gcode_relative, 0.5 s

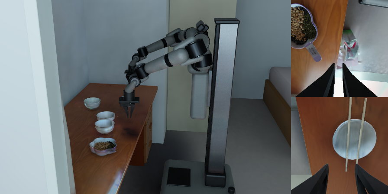R 439 -292 177, 2 -1 -100, 100 -1 2, 38. L 344 346 209, 0 0 -100, -99 -14 0, 10. Camera 70 1790 845, 12 -93 -34, -99 -13 0

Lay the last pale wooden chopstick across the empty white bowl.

T1 G91 G1 X0.1 Y0.1 Z-0.1 A0.0 B0.0 C0.0 S39.7
T2 G91 G1 X0.0 Y0.0 Z0.0 A0.0 B0.0 C0.0 S11.4
